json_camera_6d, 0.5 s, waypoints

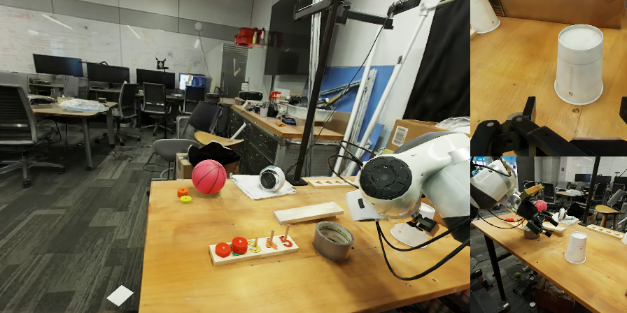R 432 153 596, 60 35 72, 58 43 -69, 82. Camera 387, 11 -94 -32
{"arm": {"position": [0.432, 0.153, 0.596], "rotation": [0.545, -0.836, -0.055, 0.582, 0.425, -0.693], "gripper": 0.082}}

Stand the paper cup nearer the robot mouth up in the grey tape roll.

{"arm": {"position": [0.473, 0.166, 0.605], "rotation": [0.357, -0.929, -0.093, 0.713, 0.336, -0.616], "gripper": 0.082}}
